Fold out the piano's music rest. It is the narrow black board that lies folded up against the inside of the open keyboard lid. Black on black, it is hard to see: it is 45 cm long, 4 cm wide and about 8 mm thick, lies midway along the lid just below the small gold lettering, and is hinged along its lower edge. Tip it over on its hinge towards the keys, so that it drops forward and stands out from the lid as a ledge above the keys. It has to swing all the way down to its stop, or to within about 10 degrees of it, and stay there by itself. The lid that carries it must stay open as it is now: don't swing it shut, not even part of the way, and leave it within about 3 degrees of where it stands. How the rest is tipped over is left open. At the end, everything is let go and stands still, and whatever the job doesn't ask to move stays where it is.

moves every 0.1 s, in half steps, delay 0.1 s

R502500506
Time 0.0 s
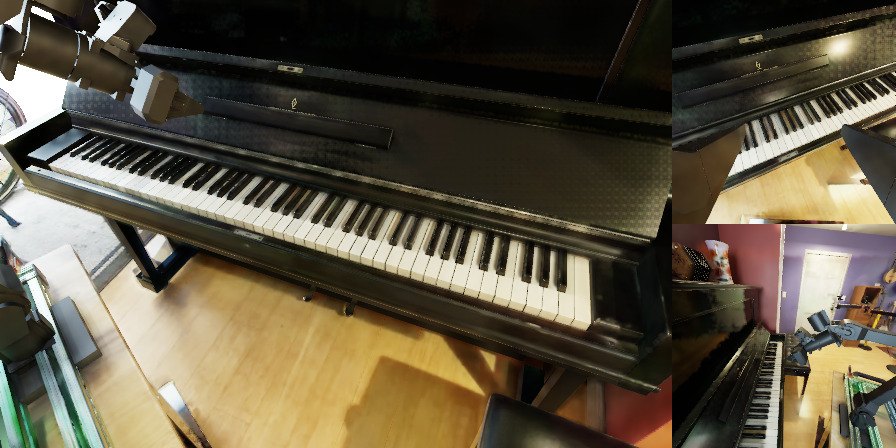C545 R442567383553568552569501428086

R512498519498496501500
R523496540498492501500
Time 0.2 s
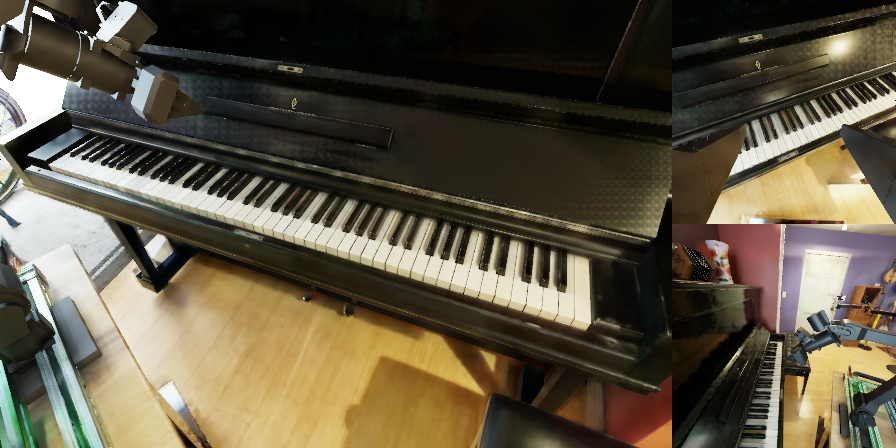C545 R443568384552568552569502428086

R534496560498488501500
R544500575496484502500
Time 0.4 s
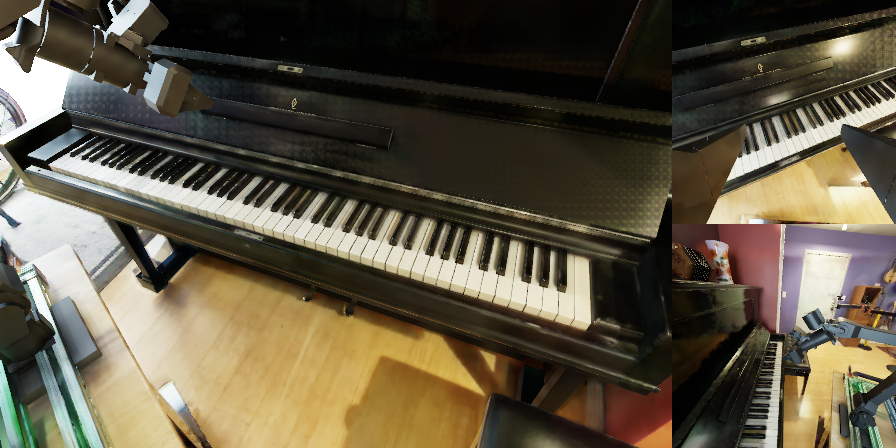C545 R447567390550569553572501431086

R552508587497482503500
R556518598497480503500
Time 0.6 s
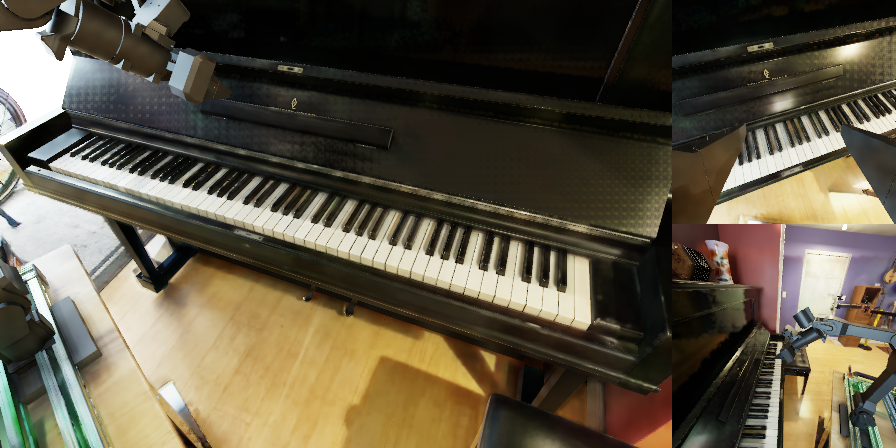C545 R452568398545570555576501435086

R559532603497480503500
R558542606496480502500
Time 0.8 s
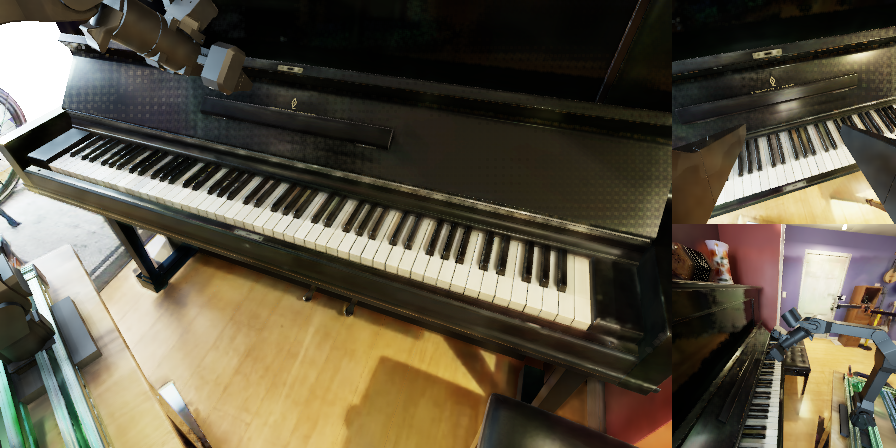C545 R458572408540572557581502441086

R557554604496480502500
R550562598496480502500
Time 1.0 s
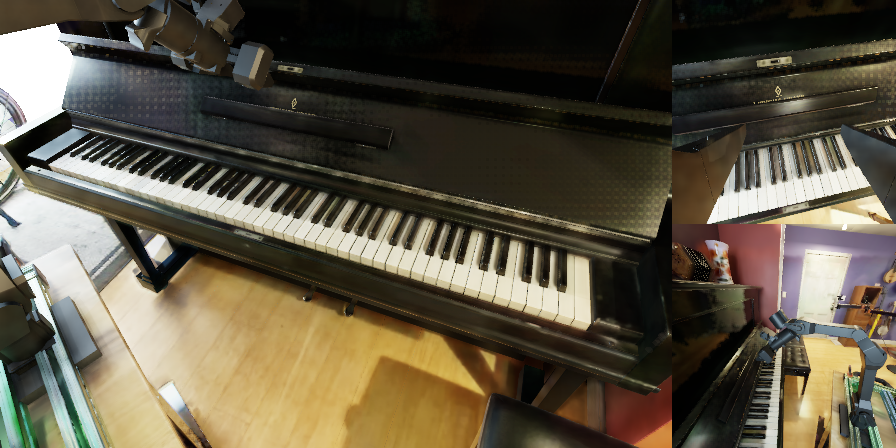C545 R463577419536573558584502446086

R543564588499480503500
R534562577499482503500
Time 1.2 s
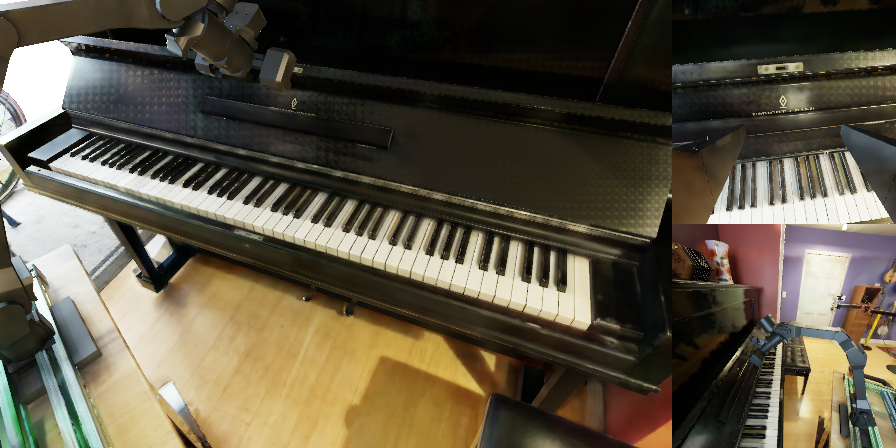C545 R468585428531574560588502452086

R526556561499486503500
R519544544500490500500
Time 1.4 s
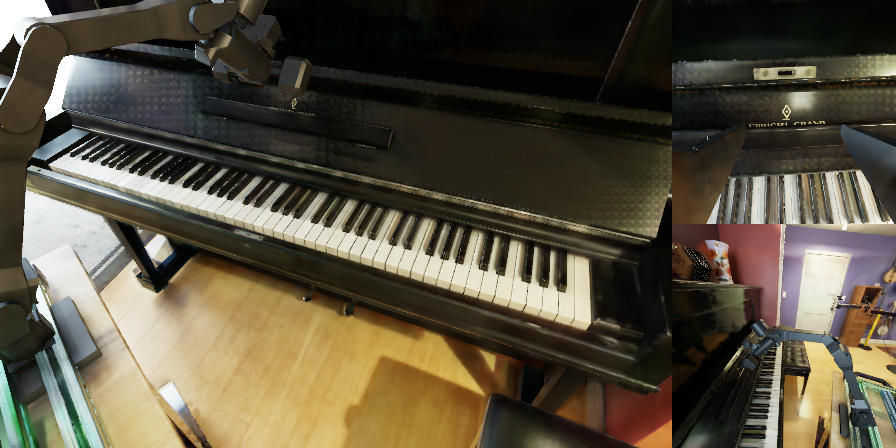C545 R471591434527574561590503457086

R509528527
R503510512
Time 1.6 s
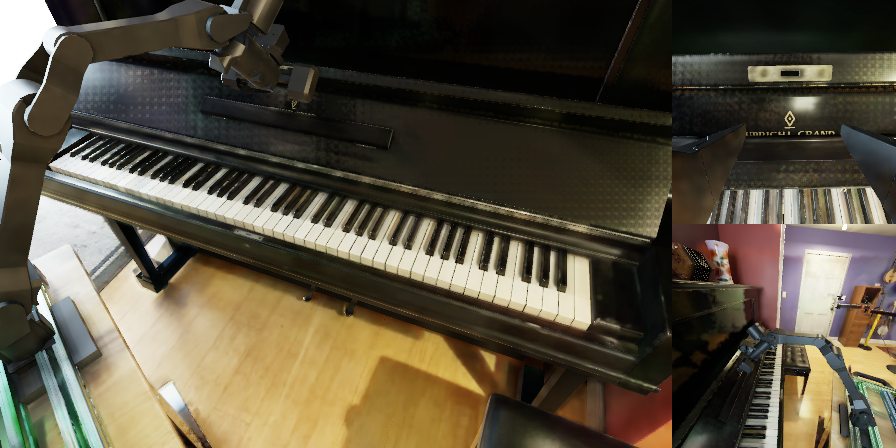C545 R472595437525574562591503459086

hold
hold
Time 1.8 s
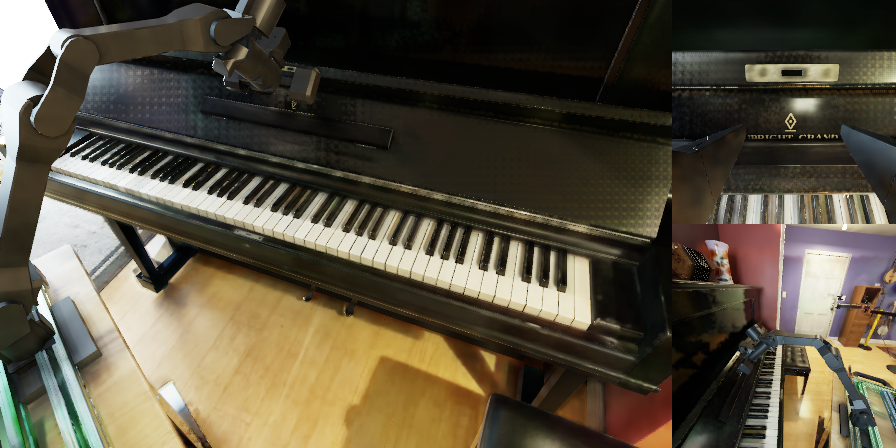C545 R472595437525574562591503459086

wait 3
R502510504
R503522507
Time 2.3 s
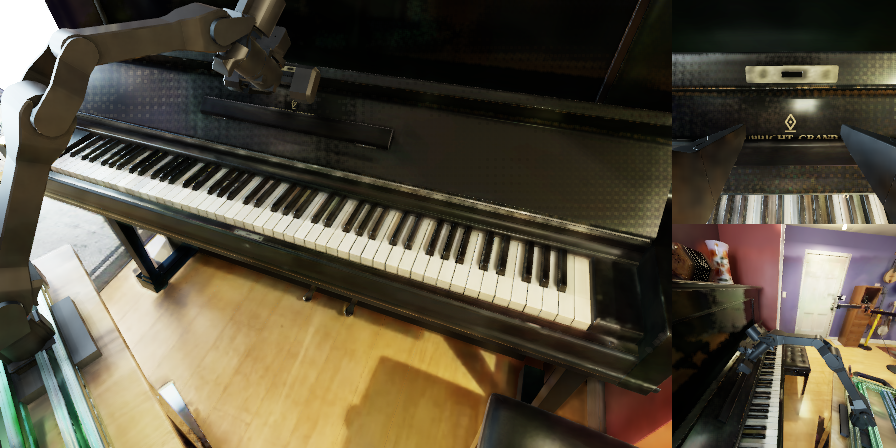C545 R472595438525574562591503459086

R503524507
R503522507
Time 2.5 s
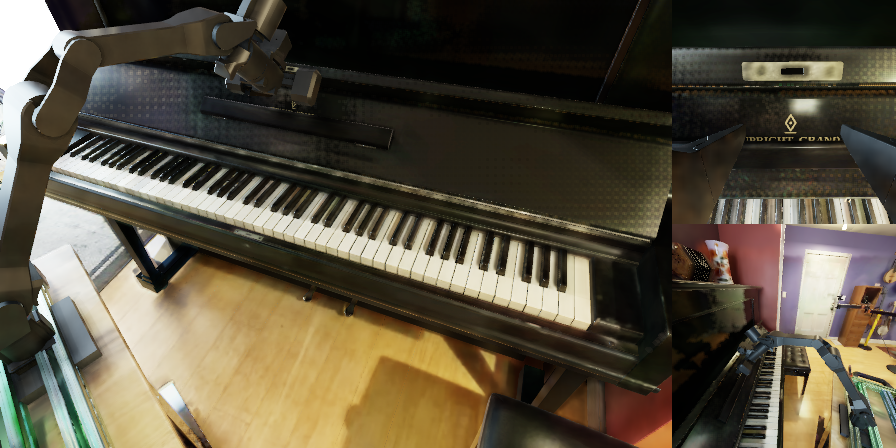C545 R472597438525574562591503459086

R503518507
R502516504
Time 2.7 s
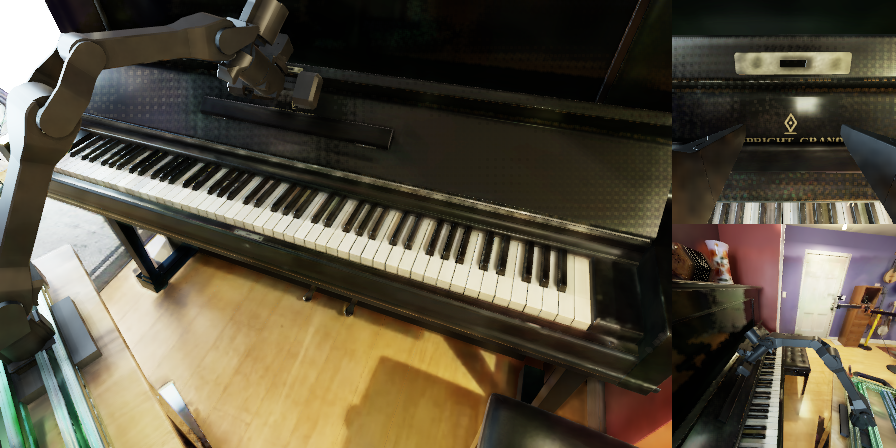C545 R473599439525574562591503459086

R500512500
R498512496
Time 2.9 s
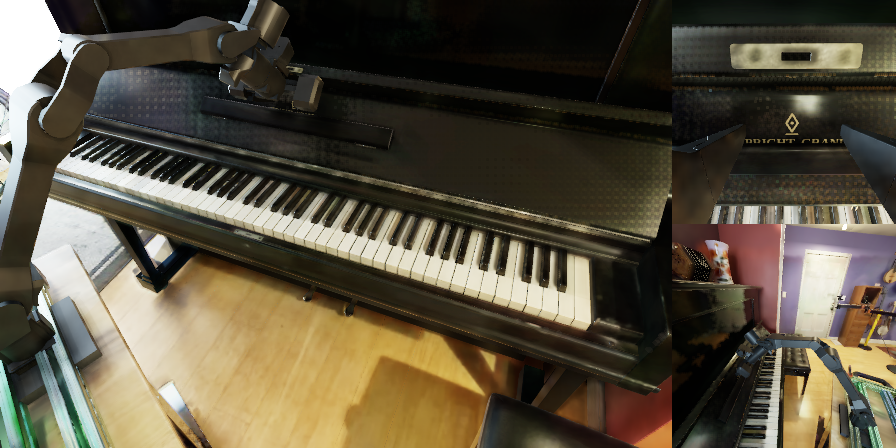C545 R473600439525574562591503459086

R498510494
R498508494
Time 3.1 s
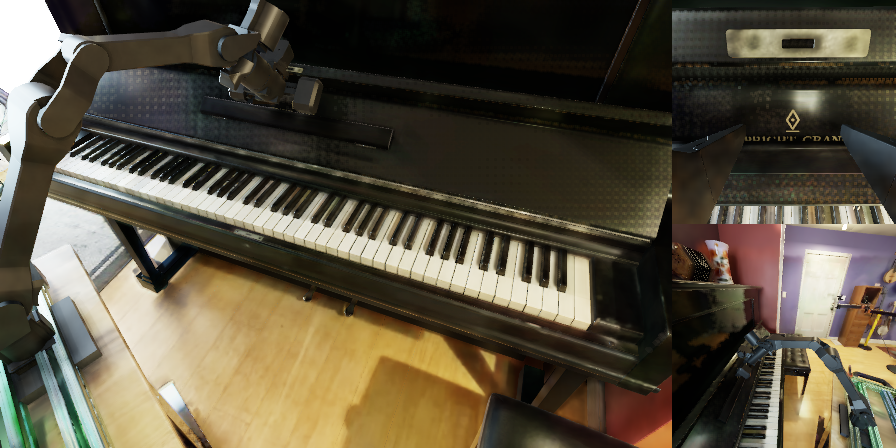C545 R472601439525574562591503459086

R497508493
R496502491
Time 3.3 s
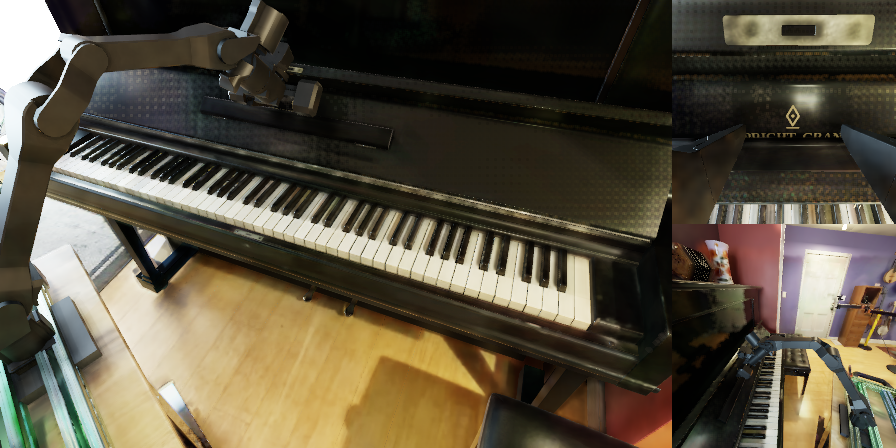C545 R472602438526574562591503459086

R496500491
R493498488
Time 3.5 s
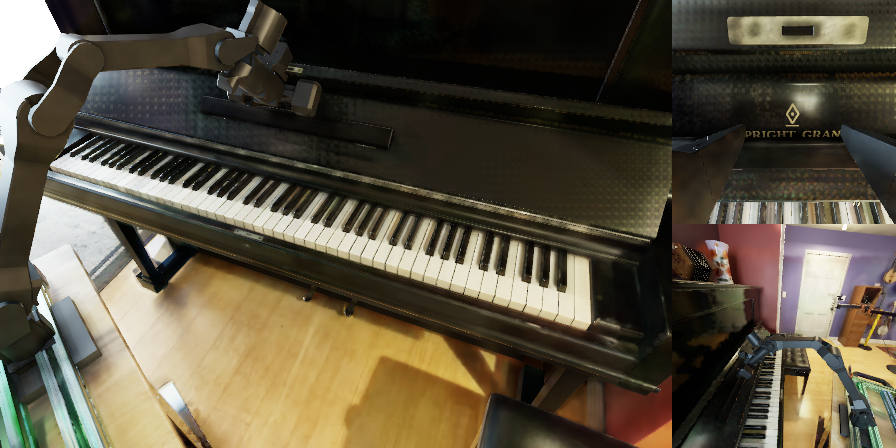C545 R472601437526574563591503459086

R492498486
R492496482
